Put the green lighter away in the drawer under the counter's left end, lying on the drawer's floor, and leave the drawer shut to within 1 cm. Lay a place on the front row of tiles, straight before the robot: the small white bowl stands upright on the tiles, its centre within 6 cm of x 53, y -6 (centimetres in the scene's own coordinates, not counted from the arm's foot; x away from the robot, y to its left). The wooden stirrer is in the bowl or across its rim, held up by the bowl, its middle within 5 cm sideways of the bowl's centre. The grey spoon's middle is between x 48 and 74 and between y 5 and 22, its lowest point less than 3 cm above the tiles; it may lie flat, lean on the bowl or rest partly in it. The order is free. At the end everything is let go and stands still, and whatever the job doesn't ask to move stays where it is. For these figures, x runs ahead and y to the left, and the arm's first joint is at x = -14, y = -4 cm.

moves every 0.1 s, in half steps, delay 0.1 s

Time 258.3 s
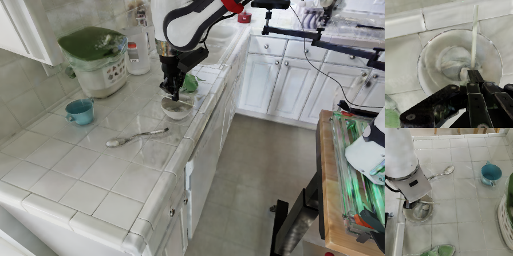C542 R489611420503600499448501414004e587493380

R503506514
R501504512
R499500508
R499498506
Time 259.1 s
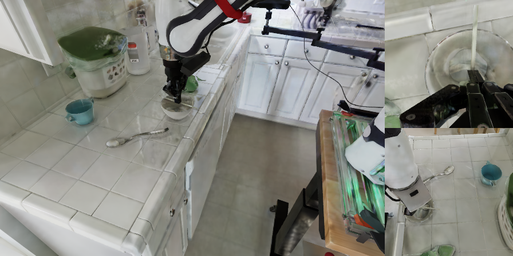C542 R490616422503600499448501414004e586495382

R496492500
R496492500
R496492500
R496492500
R496492500
R498492500
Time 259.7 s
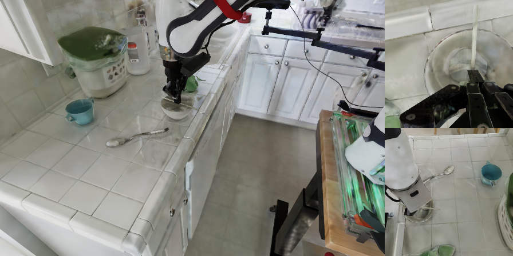C542 R490616423502600499448500414004e586495382

R500492500
R502492498
R502492496
R504492496
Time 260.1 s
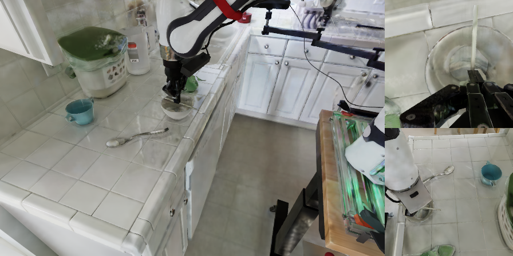C542 R489616423501600499448500415004e586495382

R504492496
R504492498
R504492498
R504494500
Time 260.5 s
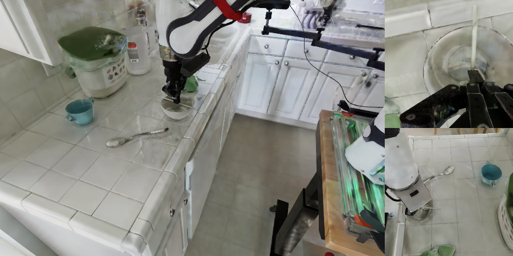C542 R489616423501600499448500414004e586495381

R504496500
R504498500
hold
hold
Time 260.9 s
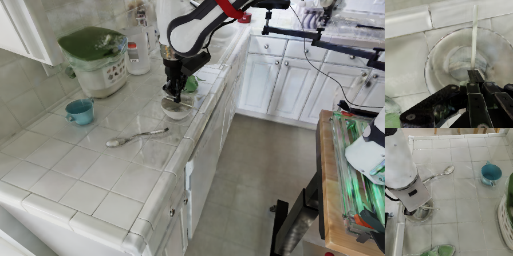C542 R490615423501600500448500414004e587494381

hold
hold
hold
R498500500500500500522
R498500500500500500522
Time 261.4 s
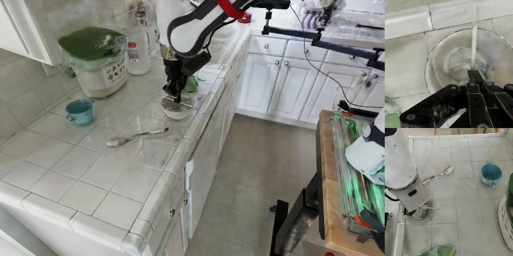C542 R490615422501600499448500414004e587494381

R498500500500500500522
R498500500500500500510
hold
hold
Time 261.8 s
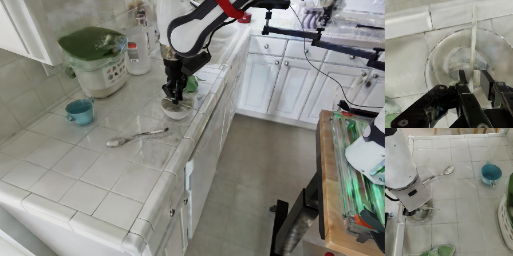C542 R490615422501600499448500414026e587494381

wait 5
R500468500
R502434498
R527408485500500500517
R554394472500500498517
R577406462500500498539
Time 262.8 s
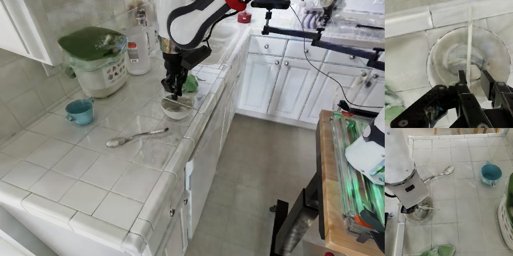C542 R490608422500600499448500414032e590491380

R594426454502500496527
R596446452502500496523
R579466462502500496511
R567474469504500498522
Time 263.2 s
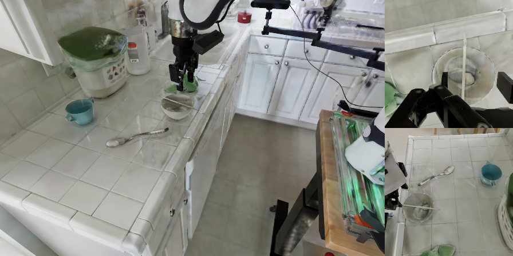C542 R499596417500600498449499414066e600481376

R556478476504502498522
R548482481504502498522
R543482484504502500509
R537484486
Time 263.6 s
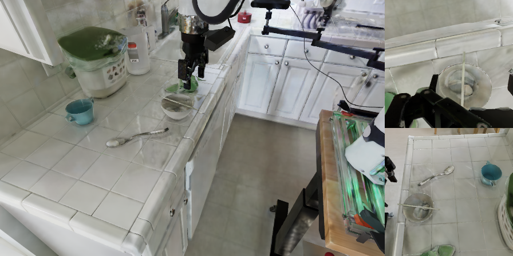C542 R506592413501600498448498414088e606477373

R531484489
R525486491
R523486492
R521488492
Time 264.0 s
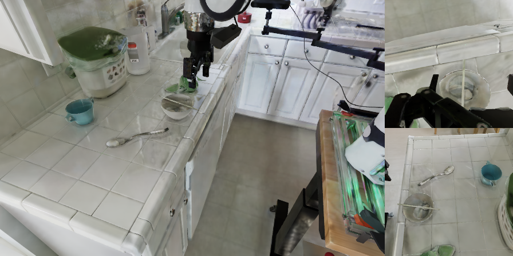C542 R510591411501600497448498414088e610474372

R521488492
R518490496
R514492499506500499500
R510496501506500499500
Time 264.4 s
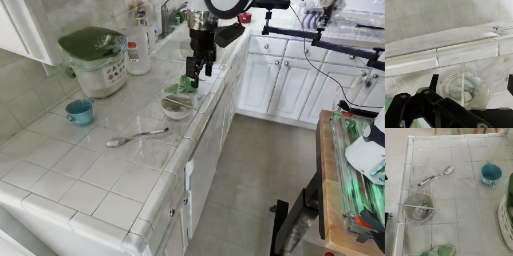C542 R512589410501600497448498414088e612473371

R506496501506500499500
R506498501506500499500
R504498502506500499500
R504498504506500499500
R504496504
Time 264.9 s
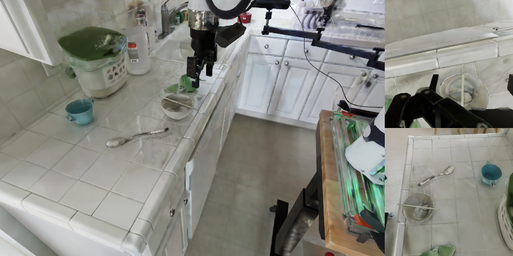C542 R513589410501600498448499415088e613473371

R504498504
R502498504
hold
hold
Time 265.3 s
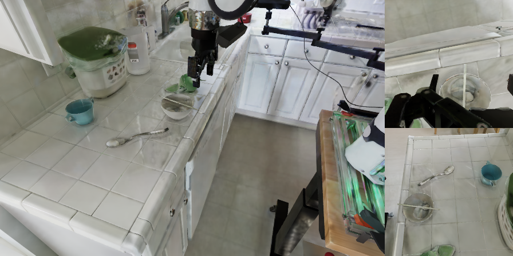C542 R513589410501600500448500414088e614473370

hold
hold
hold
hold
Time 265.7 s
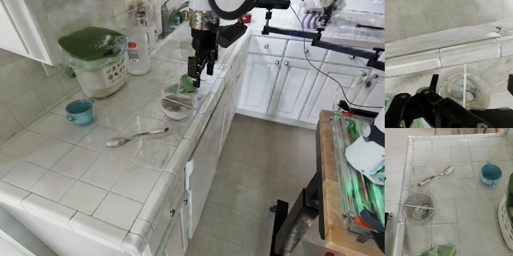C542 R513589410501600500448500414088e614473370

hold
hold
hold
hold
